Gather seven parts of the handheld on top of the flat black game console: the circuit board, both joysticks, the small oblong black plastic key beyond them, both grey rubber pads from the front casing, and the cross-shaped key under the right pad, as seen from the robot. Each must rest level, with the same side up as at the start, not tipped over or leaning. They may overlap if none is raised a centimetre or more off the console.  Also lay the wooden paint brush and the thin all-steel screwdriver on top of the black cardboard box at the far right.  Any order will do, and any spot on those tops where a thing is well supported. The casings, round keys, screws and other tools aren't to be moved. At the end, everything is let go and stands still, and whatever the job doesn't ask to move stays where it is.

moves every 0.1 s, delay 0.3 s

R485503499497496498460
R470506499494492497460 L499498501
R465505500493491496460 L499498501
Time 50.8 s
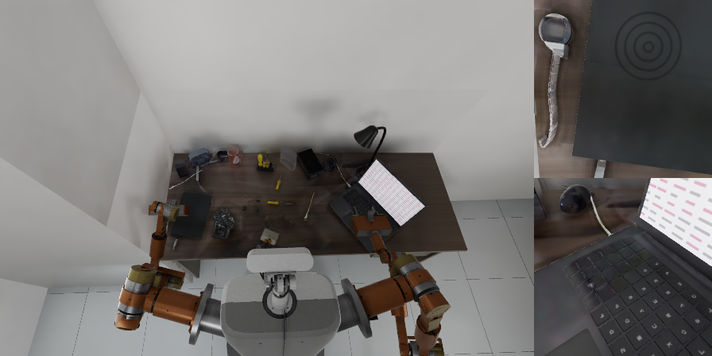C562 R612835386497539592600502503084e626817237 L385831380499596528600501501084e376825305

R480503500496495497472
R480503500496494498488
R470505499493492497500
R465505500493491496500e492511520
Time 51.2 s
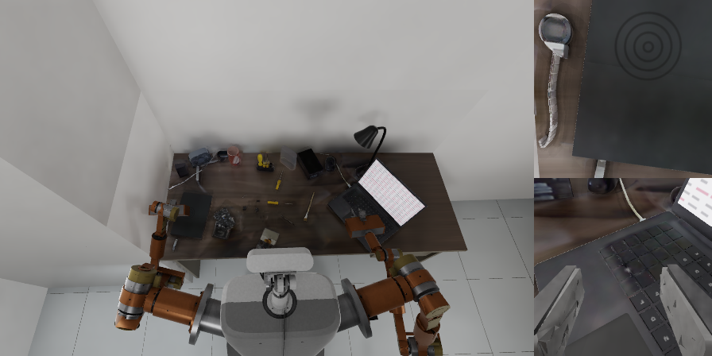C562 R601837385490546588599499512029e626819240 L385831380499596528600501501084e376825305

R480503501496495498500
R480503500496495498500
R470505499494492496500
R465504500494490496500
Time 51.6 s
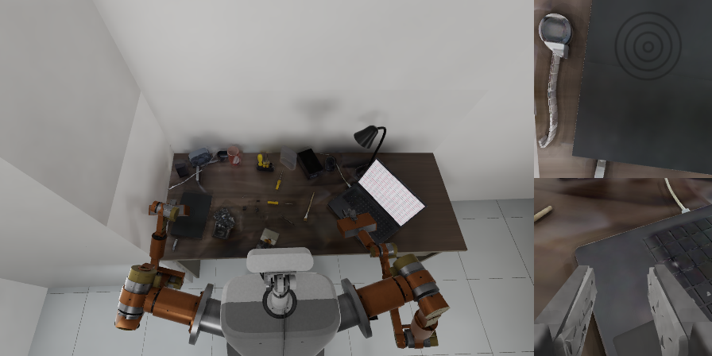C562 R590839385482554582597496523022e625822247 L385831380499596528600501501084e376825305

R480502500496494498500
R479503500496495498500
R470506499494492497500e485508523
R464504500493491496500
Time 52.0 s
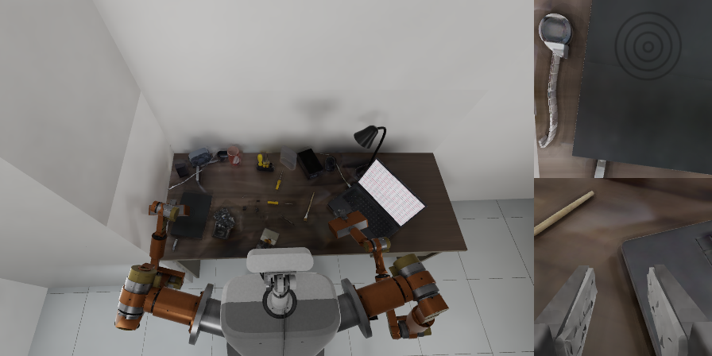C562 R577840384475561575593494535022e622826255 L385831380499596528600501501084e376825305

R480502501496495498500
R479502501496494498500
R471506499494492496500
R465504501494491496500
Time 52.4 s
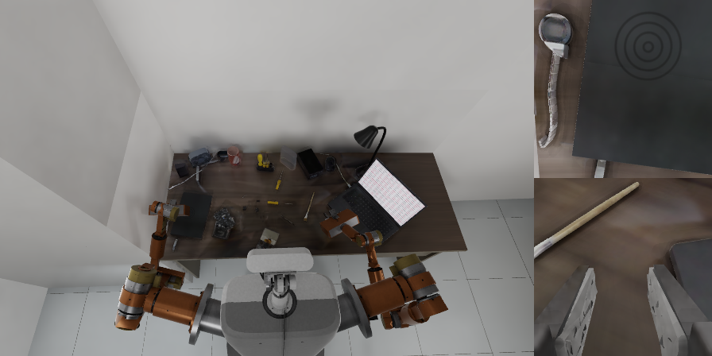C562 R567842383471568568589493544022e618828263 L385831380499596528600501501084e376825305

R479503501496495498500
R479502501496495498500
R470505499494492497500
R463504500493490497500
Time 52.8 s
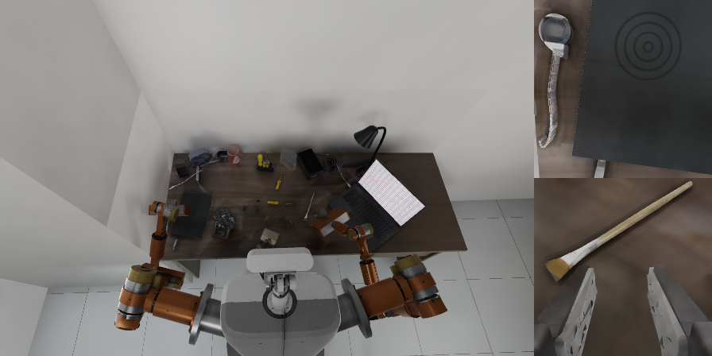C562 R556844383468574559584493554022e612830273 L385831380499596528600501501084e376825305

R479503500496494498500
R479502500496495498500
R470505499494492496500
R466503500494491497500
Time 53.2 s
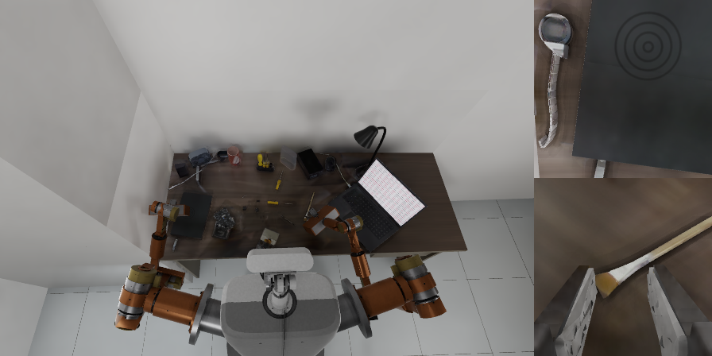C562 R545847382465580549577495563022e606831283 L385831380499596528600501501084e376825305

R479502500496494498500
R483501500497496498500
R482502500496496498500
R483501500497495499500e496497520
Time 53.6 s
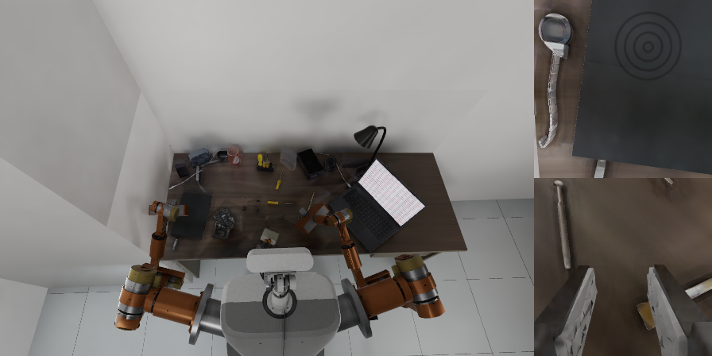C562 R534849381464585539570496571022e599830292 L385831380499596528600501501084e376825305

R487501500498496499500e501498518
R490502501498497498500
R491501500498498499500
R493500500499498499500
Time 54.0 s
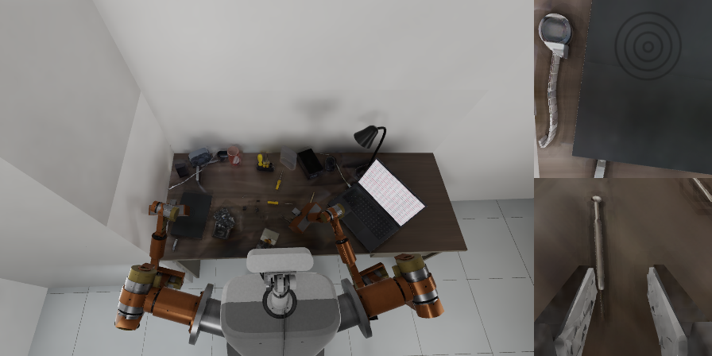C562 R527850380464587532565498576022e596829298 L385831380499596528600501501084e376825305

R495500500
R495501500499499499500
R495501500e502498510
R494500501499499500500e503498511
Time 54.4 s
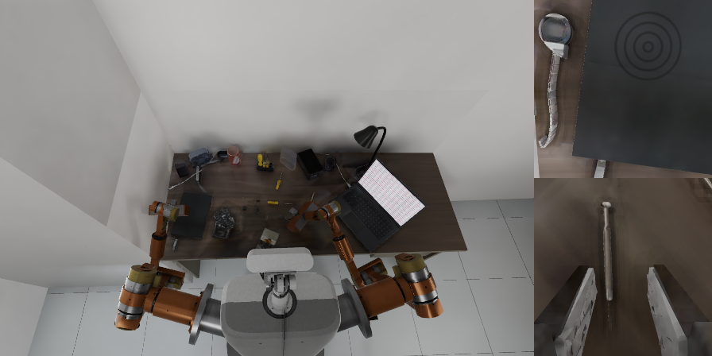C562 R524850380465589530563499578022e595829302 L385831380499596528600501501084e376825305

R496500500
hold
hold
hold
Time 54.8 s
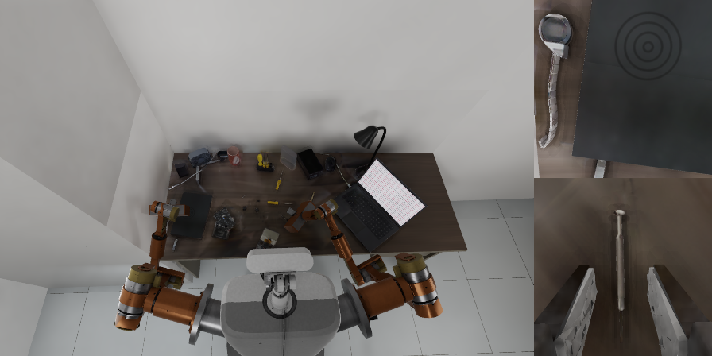C562 R522851380465589528561500579022e595828304 L385831380499596528600501501084e376825305

hold
R497515502499499499500
R495529504
R496523502
R498512500
R499507500
R500504500e506500503
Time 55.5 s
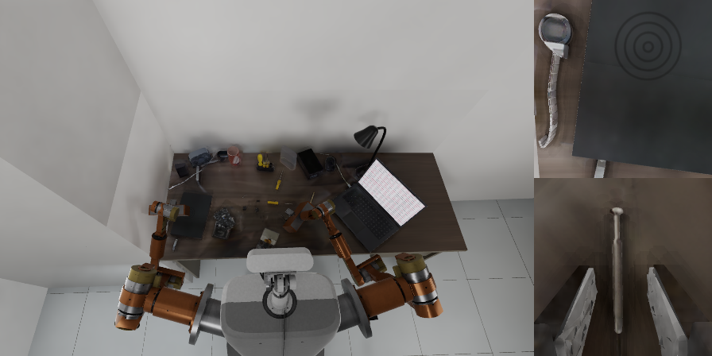C562 R520858381465590527561500579022e595828304 L385831380499596528600501501084e376825305

R500504500e506500503
R501502500
hold
R500500500500499500495
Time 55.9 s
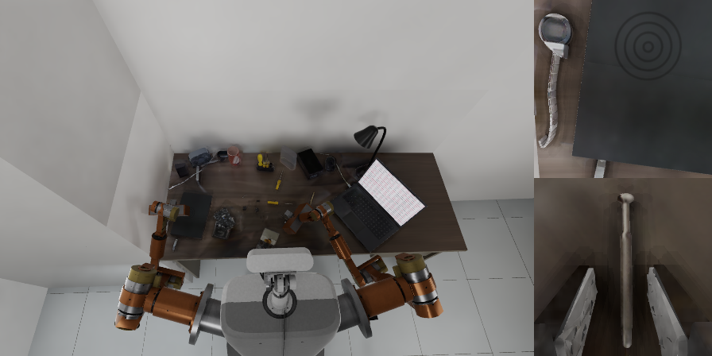C562 R520861380465590526560500580022e596829303 L385831380499596528600501501084e376825305

R500500500500499500495
R500500500500500500493
R499500500500500500493
R500500500500500500494
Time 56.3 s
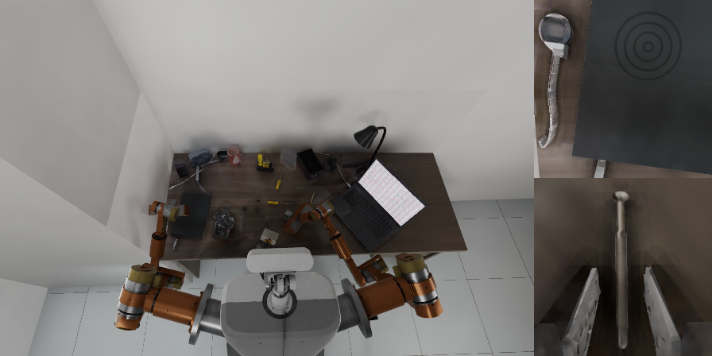C562 R520861381465590526561500580018e597829304 L385831380499596528600501501084e376825305

R500500500500500500495
R500500500500500500495
R500500500500500500495
hold
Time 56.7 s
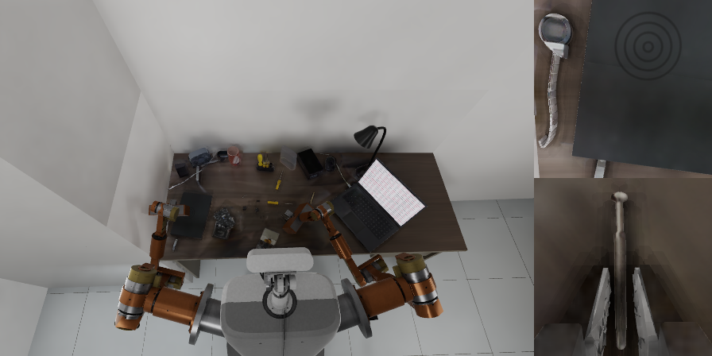C562 R520861381465590527561500580008e597829304 L385831380499596528600501501084e376825305

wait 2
R500482500500500500507
R500465500
R499468502
R499478501
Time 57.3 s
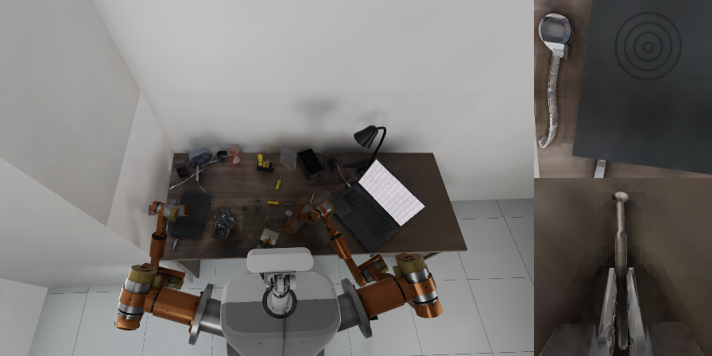C562 R520860381465590526560500580004e597828304 L385831380499596528600501501084e376825305

R500490500
R500498500
hold
hold
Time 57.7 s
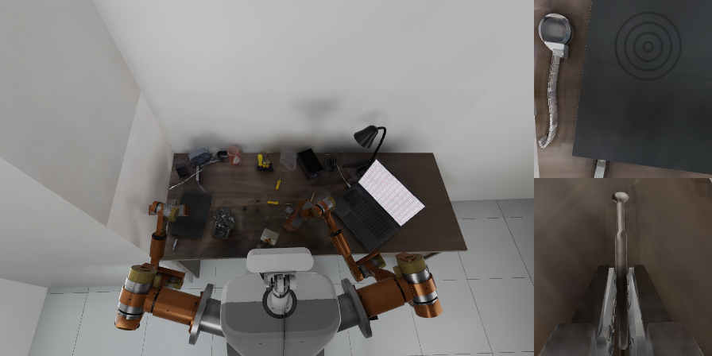C562 R520849381466590526560500580004e594827309 L385831380499596528600501501084e376825305

R504500510500502500500e500498506
R513501537500509499500e498494520
R524500570501518498500e495487537
R536496595501525498500e494479551
R544490603501528499500e493473557
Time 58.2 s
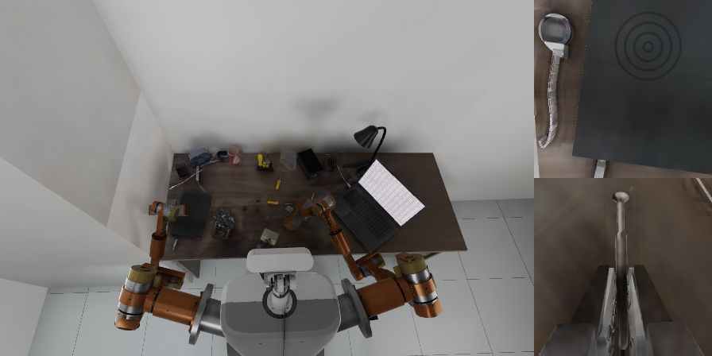C562 R521849384466590527562500578004e594826312 L385831380499596528600501501084e376825305

R548484604502528500500e493467559
R546479594502526501500e494464556
R540478577501523502500e494464548
R530481557500517502500e495469537
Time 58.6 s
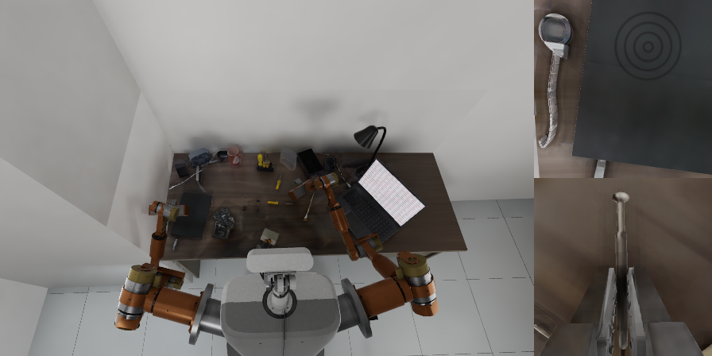C562 R539847429482590539589498545004e591815333 L385831380499596528600501501084e376825305

R517487533500510501500e497480523
R506494512500504500500e499492508
R501499502
hold
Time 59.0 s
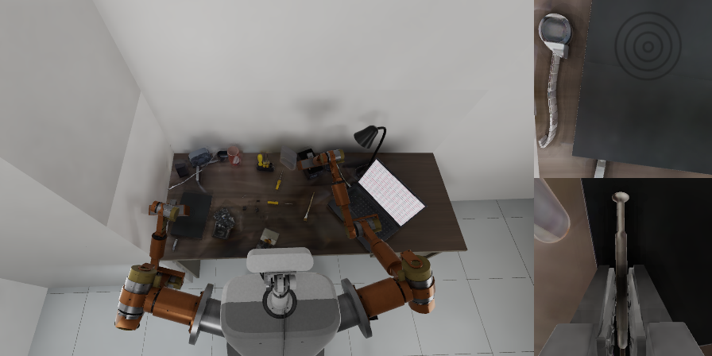C562 R551840453491590543598500522004e588805349 L385831380499596528600501501084e376825305

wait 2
R500509502
R500519503501501501500
R500516501
R500509499
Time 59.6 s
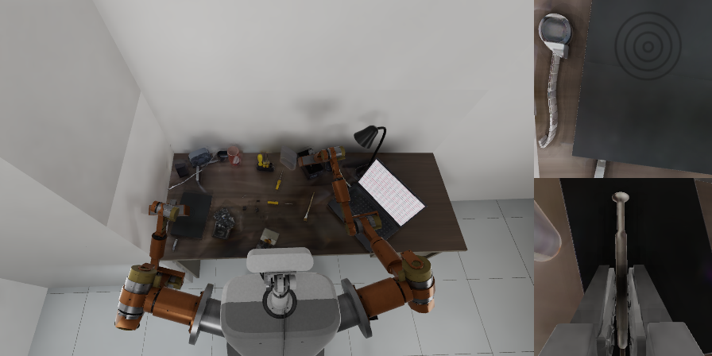C562 R552839456492590544598500520004e588803351 L385831380499596528600501501084e376825305

R500503500500500500516
R500501500500500500516
R500500500500500500506
hold
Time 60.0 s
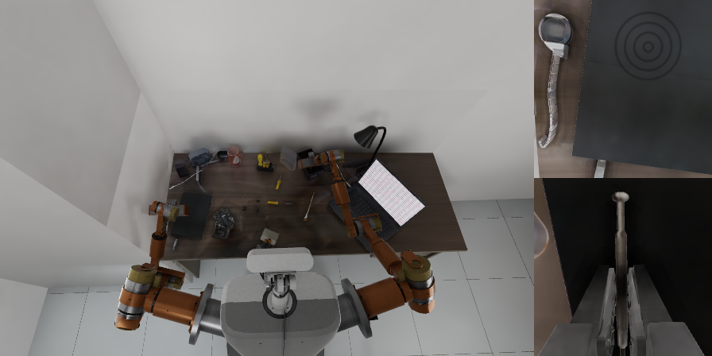C562 R552845456492590544598500519009e589804349 L385831380499596528600501501084e376825305

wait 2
R502479489
R504457479
R502472487
R500494497e495500499
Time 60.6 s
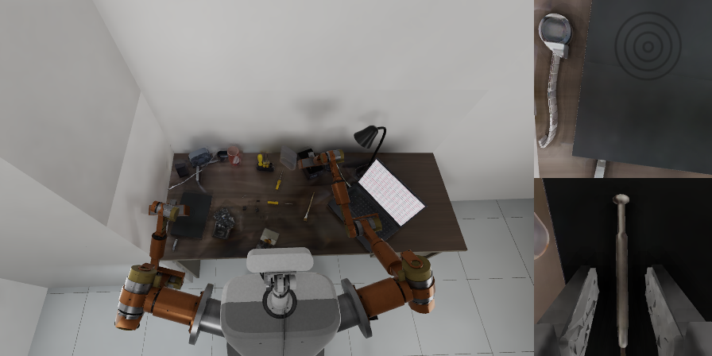C562 R552844455492590543598500519020e589804349 L385831380499596528600501501084e376825305

Re495500499
hold
hold
hold
